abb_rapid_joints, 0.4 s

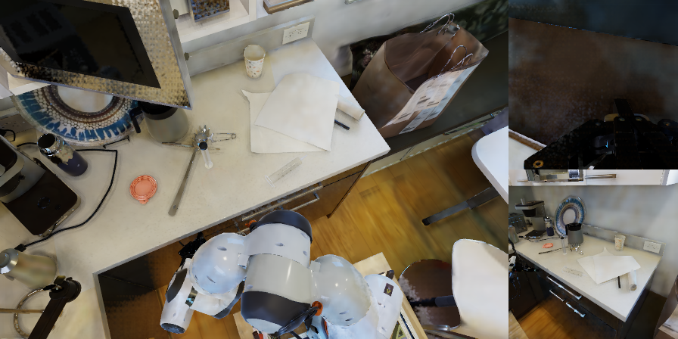R joints 37 32 22 -129 -91 111 133, 426 325 -97, 78 -37 -51, 21 92 -34, 0. Camera 108 236 1030, 40 -15 -90, -35 -94 0
MoveAbsJ [36.6,32.1,21.6,-128.7,-91.3,110.9,132.5], vmax, fine, tool0;
g_MoveTo 0.5;

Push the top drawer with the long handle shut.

MoveAbsJ [37.6,28.2,24.1,-132.7,-87.2,109.1,131.8], vmax, fine, tool0;
g_MoveTo 0.4;
